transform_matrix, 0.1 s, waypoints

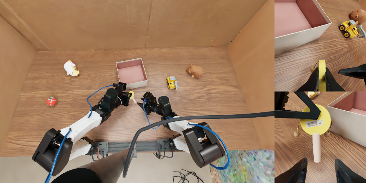R 264 -55 92, 51 76 -40, 79 -60 -14, 38. L 301 10 129, 57 -62 -53, -41 -78 47, 8. Camera 5 -16 893, 38 -3 -92, -4 -100 1
right matrix: 0.346 0.789 0.507 0.264 0.248 -0.598 0.762 -0.055 0.905 -0.138 -0.402 0.092; gripper: 0.038
left matrix: 0.710 -0.409 0.573 0.301 0.054 -0.780 -0.623 0.010 0.702 0.474 -0.532 0.129; gripper: 0.008

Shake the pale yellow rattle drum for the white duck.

right matrix: 0.333 0.813 0.478 0.246 0.264 -0.567 0.780 -0.071 0.905 -0.133 -0.403 0.098; gripper: 0.039
left matrix: 0.709 -0.406 0.577 0.302 0.057 -0.782 -0.620 0.040 0.703 0.473 -0.531 0.129; gripper: 0.000
